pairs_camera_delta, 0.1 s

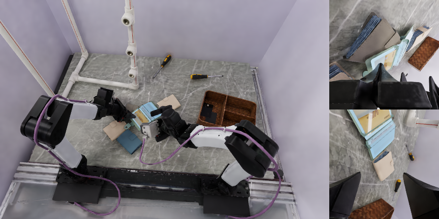R -8 35 940, -52 -23 82, -15 -92 -36, 88. L -159 30 1001, 53 4 85, 59 -74 -34, 0. Camera 910, 2 -52 -85

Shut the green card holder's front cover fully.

R: position x=-13 y=-6 z=+6 rotation rx=+14.2 ry=-2.3 rz=-2.4 grip=+1 | L: position x=-4 y=+8 z=+6 rotation rx=-0.6 ry=-1.3 rz=+0.7
